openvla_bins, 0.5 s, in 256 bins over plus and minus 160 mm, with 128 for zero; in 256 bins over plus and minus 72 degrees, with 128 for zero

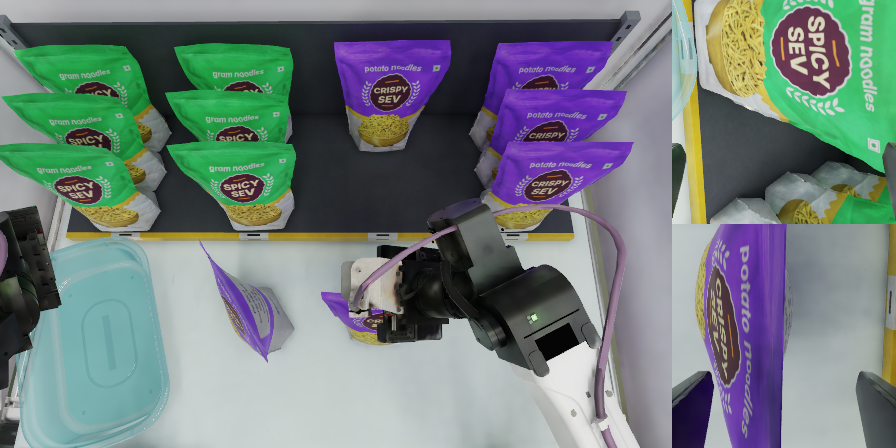R 85 98 623, -58 14 80, 1 -98 18, 60. L -407 27 601, -59 -29 75, 0 -93 -36, 85. Camera 902, -1 -32 -95

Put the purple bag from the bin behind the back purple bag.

125 131 137 122 127 129 179 128 128 128 128 128 128 254
